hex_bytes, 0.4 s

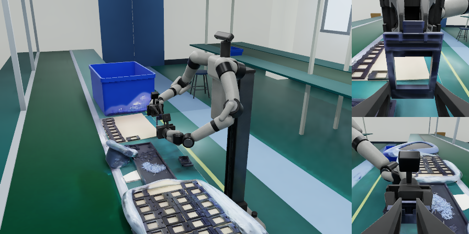R -92 617 1740, 37 0 -93, -93 0 -37, 17. L -83 689 1721, -37 0 93, 93 -1 37, 51. Camera 842, 0 34 94, 100 0 0

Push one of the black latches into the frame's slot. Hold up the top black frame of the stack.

7A87F27F0800800800FFF8047FF802800800800E2C
